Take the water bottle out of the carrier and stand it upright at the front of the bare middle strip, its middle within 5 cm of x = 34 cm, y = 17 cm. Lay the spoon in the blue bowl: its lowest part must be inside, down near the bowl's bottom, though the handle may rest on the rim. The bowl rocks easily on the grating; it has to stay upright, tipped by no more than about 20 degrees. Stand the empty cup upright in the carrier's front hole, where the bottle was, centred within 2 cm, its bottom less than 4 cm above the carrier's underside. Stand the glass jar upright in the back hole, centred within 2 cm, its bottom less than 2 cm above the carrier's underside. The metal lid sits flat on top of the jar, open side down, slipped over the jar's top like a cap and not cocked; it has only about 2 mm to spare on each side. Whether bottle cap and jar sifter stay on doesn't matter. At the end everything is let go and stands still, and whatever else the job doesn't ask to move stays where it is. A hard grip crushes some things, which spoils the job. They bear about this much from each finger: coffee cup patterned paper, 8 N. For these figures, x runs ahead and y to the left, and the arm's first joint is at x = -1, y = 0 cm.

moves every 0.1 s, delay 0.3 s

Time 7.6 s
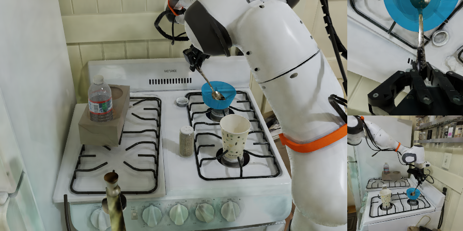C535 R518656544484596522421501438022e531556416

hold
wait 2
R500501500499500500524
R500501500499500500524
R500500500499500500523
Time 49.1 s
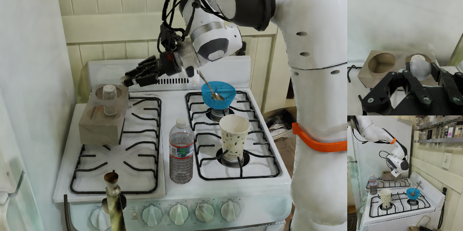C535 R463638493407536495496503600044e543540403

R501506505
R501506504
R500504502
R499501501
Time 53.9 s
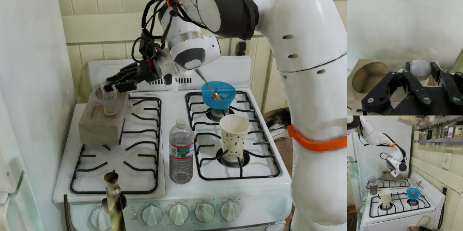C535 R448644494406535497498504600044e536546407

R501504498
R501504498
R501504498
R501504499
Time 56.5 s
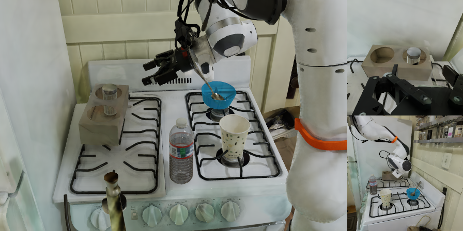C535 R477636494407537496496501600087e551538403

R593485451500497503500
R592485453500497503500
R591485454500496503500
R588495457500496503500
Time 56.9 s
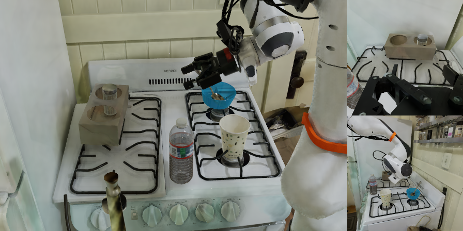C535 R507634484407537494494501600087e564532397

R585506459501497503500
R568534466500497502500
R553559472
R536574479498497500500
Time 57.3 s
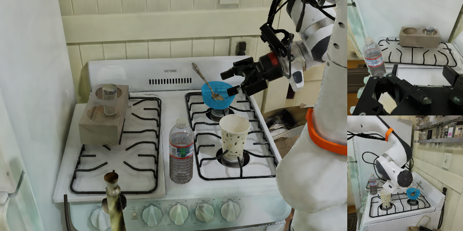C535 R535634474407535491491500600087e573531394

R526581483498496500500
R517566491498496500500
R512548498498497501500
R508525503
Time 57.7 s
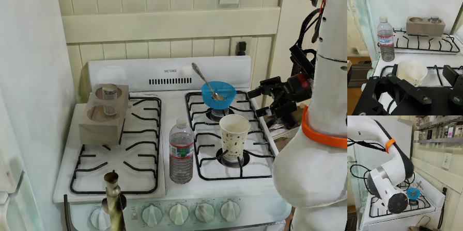C535 R552648466407535492491498600087e574535403

R505508506
R504496507
R503491507
R502490506
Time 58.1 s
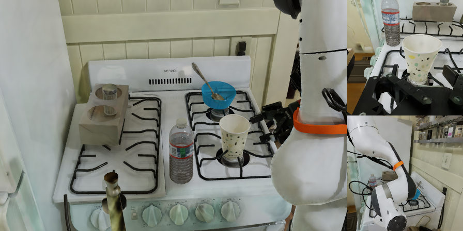C535 R555664463407535488487501599087e570544418

R501491504
R501493503
R500494502
R500496501
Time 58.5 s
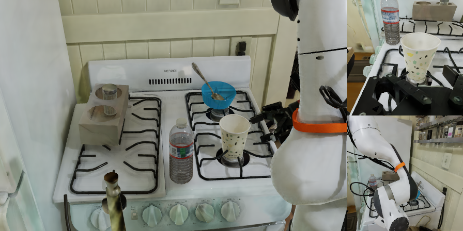C535 R556665464407535488487500599087e570545420

R499497500
R499497500
R499497500
R499498500
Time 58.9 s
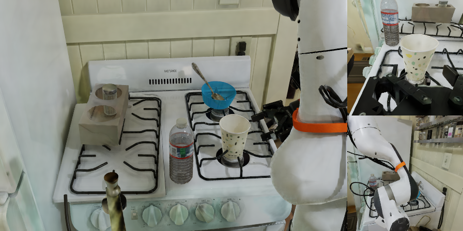C535 R556664465407534488487500599087e570545420

hold
hold
hold
hold
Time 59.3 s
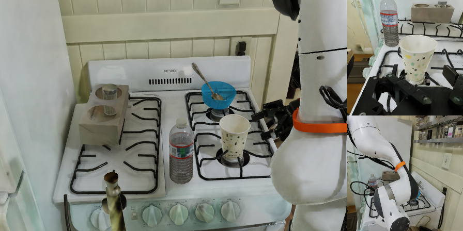C535 R556663465407534488488500599087e571545419

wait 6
R493503500
R486506499
R479509498
R474511498
R472512497
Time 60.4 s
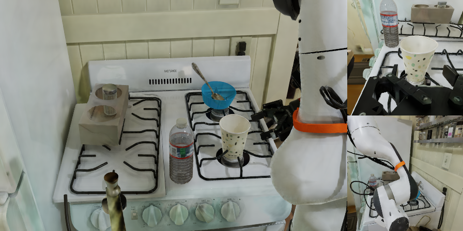C535 R556663465406533489488501599087e570544419

R473512497
R476511497
R478510498
R480509498
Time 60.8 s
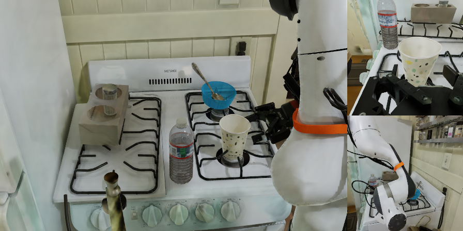C535 R550665464406533489488501599087e569544419

R481509498
R486507499
R491505499
R495503500
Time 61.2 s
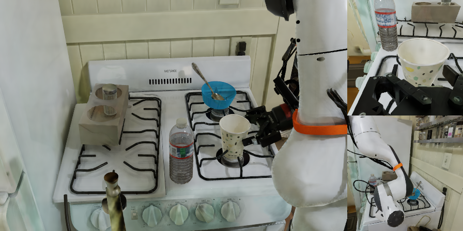C535 R544667463406533488488501599087e566544419

R498503501
R498503501
R498503500
R498502500
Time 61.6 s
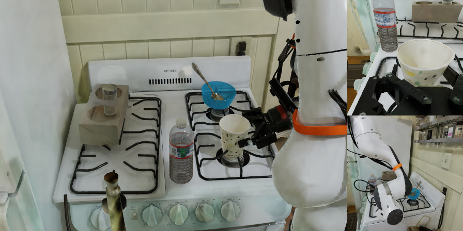C535 R541668463406533488488502599087e565544418

R498502500
hold
hold
hold
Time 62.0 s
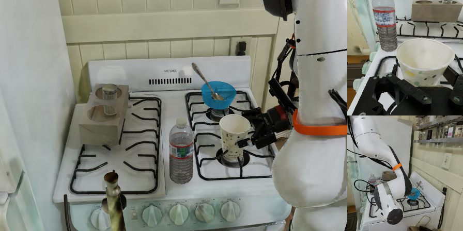C535 R540669463407534488488501599087e565544418

hold
hold
R501500500500500500494
R501500500500500500494
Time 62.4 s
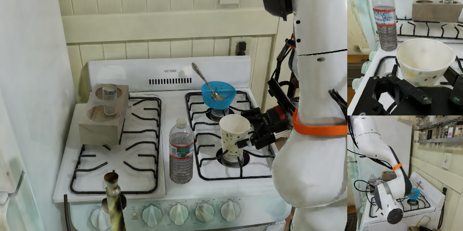C535 R540669463407534488488500599087e565544418

R498496500
R496492499
R495486499
R495482499
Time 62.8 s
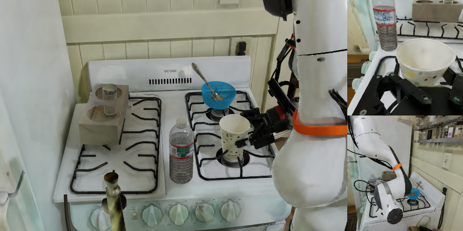C535 R540669463407534488488500599081e565544418

R495475499
R497469498
R495458496
R493449495497499498500
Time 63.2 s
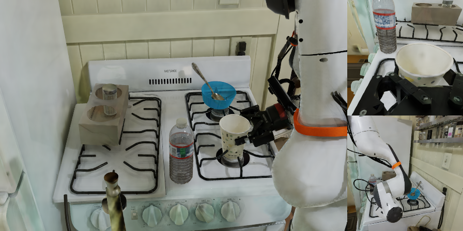C535 R539666463406533489488498599081e566542416

R479443495497499498500
R466441495498499498500
R452442494498499498500
R444446492497499498500
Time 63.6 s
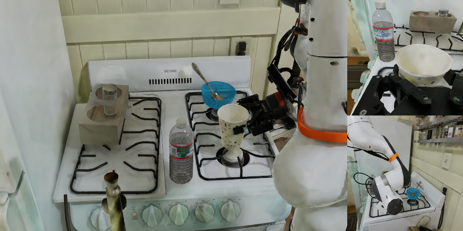C535 R537656465406533490489498599081e569537407

R438450493497499499500
R436452495
R434458498
R432463499
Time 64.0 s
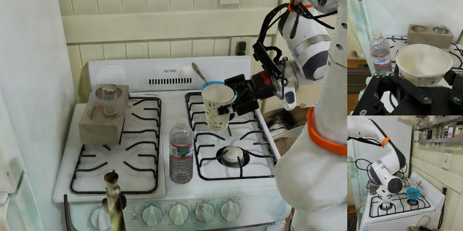C535 R524640465406534490488498599081e573530391

R430471500497501500500
R428477501497500501500
R426484502497500501500
R424489505497500501500
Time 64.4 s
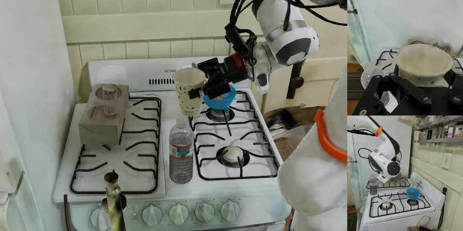C535 R504627465406534489488497599081e575527380

R422495508497500501500
R420501510496499501500
R419505511496499501500
R417508513496499500500
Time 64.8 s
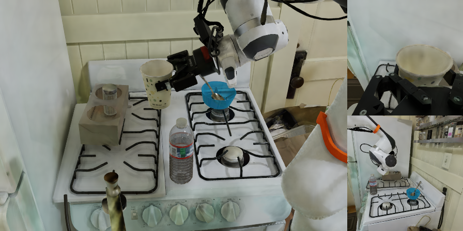C535 R482621463406532490489497599081e572527379

R421509513497499500500
R424509513497499500500
R440514512497499500500
R455519511497499500500
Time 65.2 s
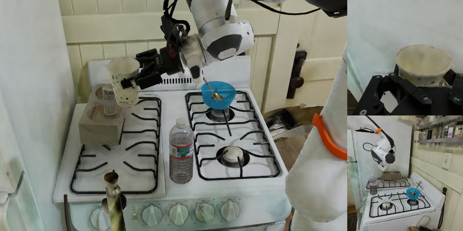C535 R461620464405530490489497599081e564528383

R471523510
R482525509
R487519507
R489513505
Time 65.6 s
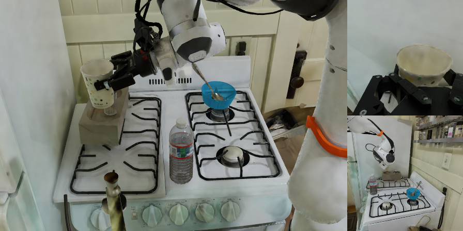C535 R445622465405529490489498599081e555531388

R490506504
R490503503
R490502503
R490503502
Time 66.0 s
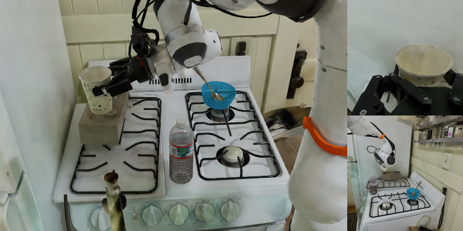C535 R444627466405530490490500599081e552532391

R491504501
R493504500
R496503500
hold
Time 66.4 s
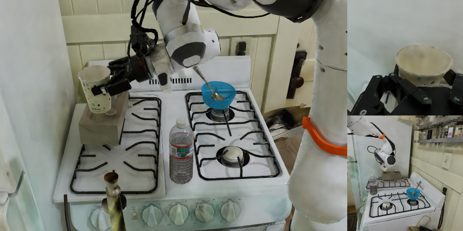C535 R443627467405530490489500599081e551533392

hold
R502497500
R502497500
R502497499
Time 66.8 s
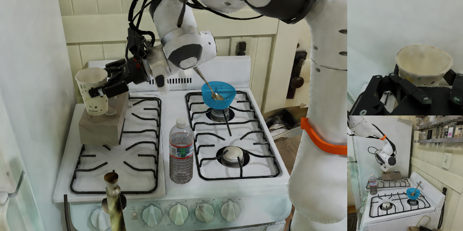C535 R441629467405529488488500599081e549534393

R503498499
R502498499
R502498499
R502498498
R501498498
R501498498
R501499498
R501500498
R502501498
R502501498
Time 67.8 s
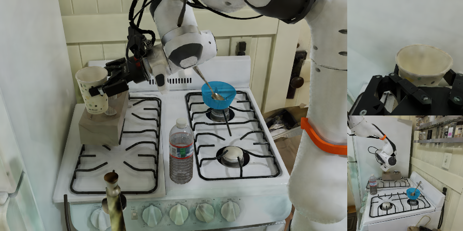C535 R441628467405529489488500599081e549534393

R501501498
hold
hold
hold
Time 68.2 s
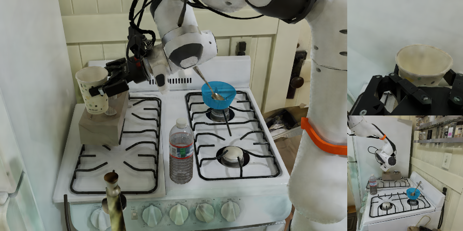C535 R442628467405529489488500599081e549534393

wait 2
R501502503
R502503505
R503505506
R503507507
R502512505
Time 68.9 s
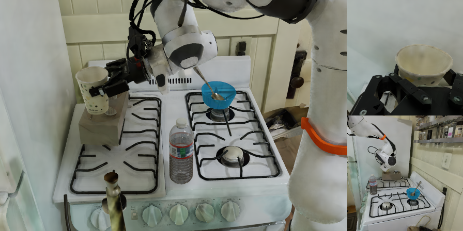C535 R442628467405529489488500599081e550534393

R501517504
R500521503
R499523504
R499523505
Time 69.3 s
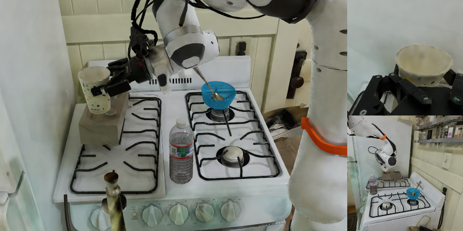C535 R443628467405529489489500599081e550534393

R498522506
R498516506
R498511507
R498506507
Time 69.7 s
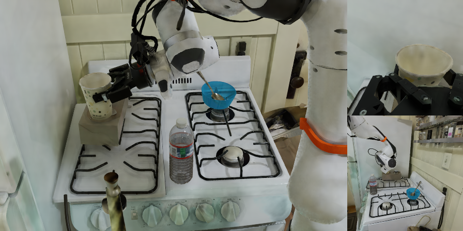C535 R443633467405530489488501599081e548535395

R498504508
R498503508
R498503508
R498504507
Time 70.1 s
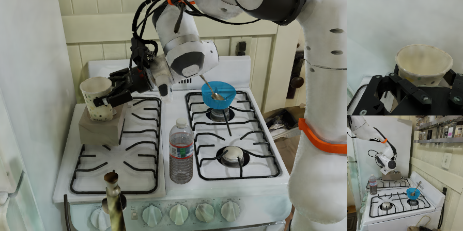C535 R443636466405531488488501599081e547536396

R497504506
R496503503
R496501501
R497500499
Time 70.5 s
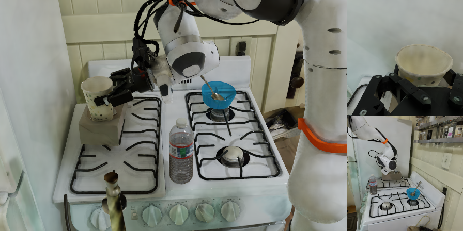C535 R444636468405529489488500599081e546536397

R499499499
hold
hold
hold
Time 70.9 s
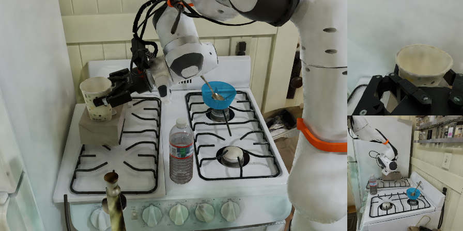C535 R443637469405529488488500599081e545537398

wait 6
R501503498
R502508498
R502512497
R502515497
R502518497
R502519498
R502519498
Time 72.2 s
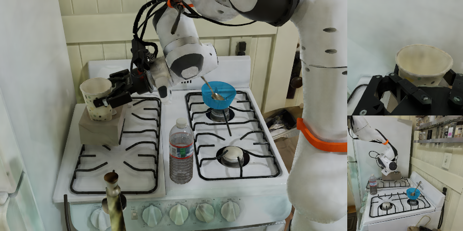C535 R443638468405529488488500599081e545537398

R502519499
R501518498
R501516498
R501512498
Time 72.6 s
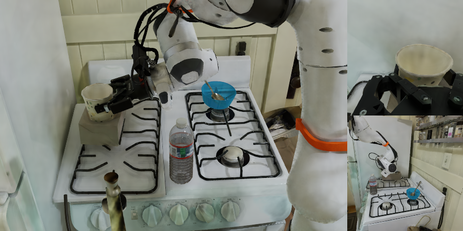C535 R443642467405530489488500599081e544538399

R500507499
R500504499
hold
hold
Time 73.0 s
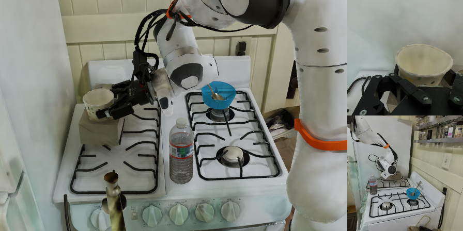C535 R444646467405530489489500599081e543539401

hold
R500502500
R500502500
hold
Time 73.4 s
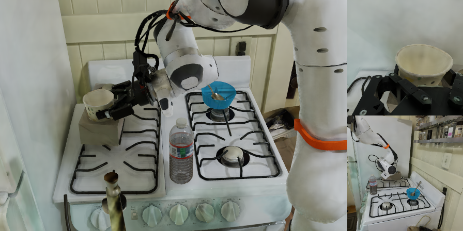C535 R444647467405530489488500599081e543540401

hold
hold
R500499501500500500506
R500499501500500500506
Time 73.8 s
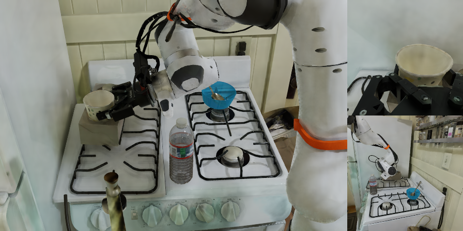C535 R444647467405529489488500599081e542540402

hold
hold
R505499500
R510499499
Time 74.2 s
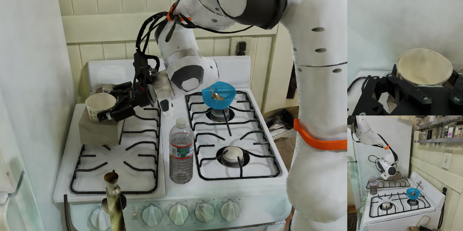C535 R444647467405529489488500599088e542540402

R514499499
R518500497
R521499496
R523497494
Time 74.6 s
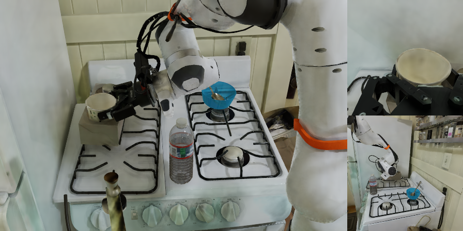C535 R444647467405529489489500599087e543540402

R528489495
R534482495
R540472497
R545465497
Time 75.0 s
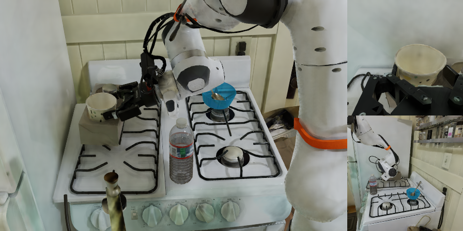C535 R448648469405528490490500599087e544540402

R541466496
R535470493498499498500
R523480490498499498500
R514489488497498498500
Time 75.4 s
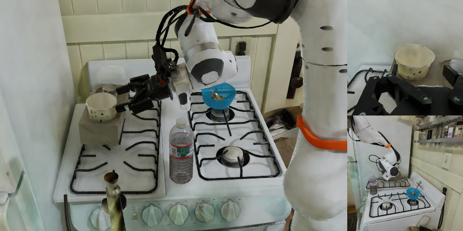C535 R458642471404528490489498599087e549537400

R508496488497498497500
R507499489497498497500
R506500491497499497500
R506499491497499498500
